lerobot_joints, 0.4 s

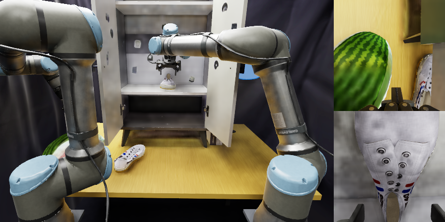R joints -48 -114 -65 -59 66 -144, 741 -21 421, 62 3 -78, 0 100 4, 87. L joints -51 -89 -106 -86 66 40, 482 432 235, 13 -45 -88, 0 -89 46, 0. Camera -457 -2 532, 96 -1 -28, -1 -100 1
{"right_j1.pos": -48.2, "right_j2.pos": -113.9, "right_j3.pos": -64.6, "right_j4.pos": -58.9, "right_j5.pos": 65.6, "right_j6.pos": -144.3, "right_grip.pos": 100, "left_j1.pos": -51.3, "left_j2.pos": -89.5, "left_j3.pos": -106.3, "left_j4.pos": -86.3, "left_j5.pos": 65.6, "left_j6.pos": 39.7, "left_grip.pos": 0}

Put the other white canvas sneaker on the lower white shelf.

{"right_j1.pos": -44.7, "right_j2.pos": -103.5, "right_j3.pos": -74.6, "right_j4.pos": -64.0, "right_j5.pos": 76.6, "right_j6.pos": -165.2, "right_grip.pos": 100, "left_j1.pos": -51.3, "left_j2.pos": -89.5, "left_j3.pos": -106.3, "left_j4.pos": -86.3, "left_j5.pos": 65.6, "left_j6.pos": 39.7, "left_grip.pos": 0}
